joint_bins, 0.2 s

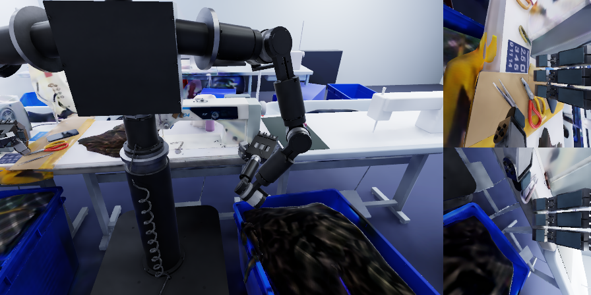R joints 71 -71 -141 -54 93 -116 -29, 164 -447 4, 34 4 -94, -32 94 -8, 35, tips -111 -66 130, -104 -106 130, -80 -124 129, -56 -142 124. L joints -36 -20 -45 95 90 -114 30, 252 620 63, 23 -2 -97, 73 66 16, 48, tips -111 63 133, -113 118 134, -88 136 133, -66 157 126. Camera -812 -185 621, 87 -10 -49, -11 -99 0

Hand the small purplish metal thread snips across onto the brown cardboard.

129 127 128 131 129 128 131 72 128 128 128 129 129 127 129 129 128 129 129 128 128 128 128 128 128 128 128 106 128 128 128 128 128 128 128 128 128 128 128 128
